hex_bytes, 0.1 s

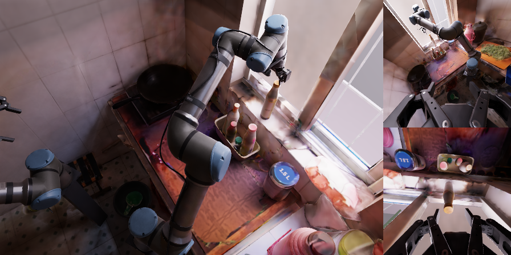R 358 828 830, 23 96 14, -62 3 78, 68. L -528 657 458, 71 68 17, -1 25 -97, 88. Camera 1291, 0 82 57, 100 0 0

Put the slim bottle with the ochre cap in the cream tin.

8108147EF7FB8167E9372800800800800800800000
